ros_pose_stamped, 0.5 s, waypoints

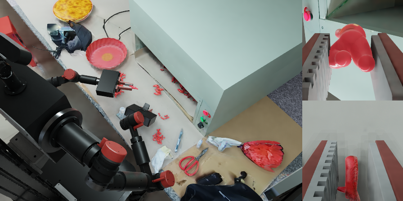R 442 -195 19, 73 11 -67, 14 -99 0, 14. L 429 -81 155, 46 -89 -3, 89 46 0, 18. Camera -122 -639 1248, 43 33 -84, 61 -79 0
right_pose: {position: {x: 0.4421, y: -0.1949, z: 0.0193}, orientation: {x: -0.912, y: -0.063, z: -0.405, w: 0.030}}
right_gripper: {position: 0.0136}
left_pose: {position: {x: 0.4288, y: -0.0811, z: 0.1552}, orientation: {x: 0.372, y: 0.612, z: -0.362, w: 0.596}}
left_gripper: {position: 0.0182}

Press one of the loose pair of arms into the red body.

right_pose: {position: {x: 0.4422, y: -0.1950, z: 0.0137}, orientation: {x: -0.912, y: -0.062, z: -0.405, w: 0.031}}
right_gripper: {position: 0.0135}
left_pose: {position: {x: 0.4304, y: -0.0796, z: 0.1544}, orientation: {x: 0.377, y: 0.611, z: -0.358, w: 0.597}}
left_gripper: {position: 0.0126}
